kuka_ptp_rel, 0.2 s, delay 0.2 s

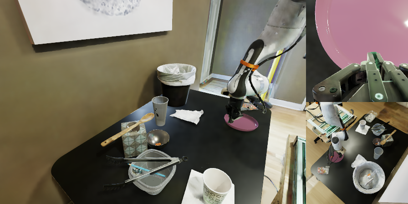R joints -39 33 0 -137 1 171 -92, 375 -296 21, 1 0 -100, -79 61 -1, 8. Camera 224 581 567, 60 -65 -47, -75 -66 -3

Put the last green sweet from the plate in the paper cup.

PTP_REL {A1 -0.04, A2 -0.09, A3 -0.01, A4 -0.05, A5 0.02, A6 0.00, A7 -0.06}
GRIP(7.3)
